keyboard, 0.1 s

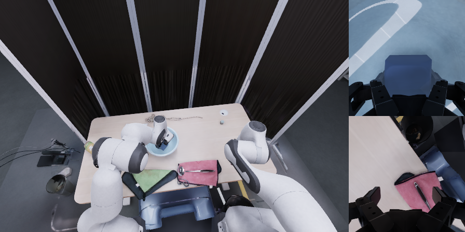R 355 892 395, 1 100 1, -49 1 -87, 85. L -94 1122 608, 0 100 0, -58 0 -81, 60. Camera 1149, 0 78 62, 100 0 0

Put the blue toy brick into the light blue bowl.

L> x40
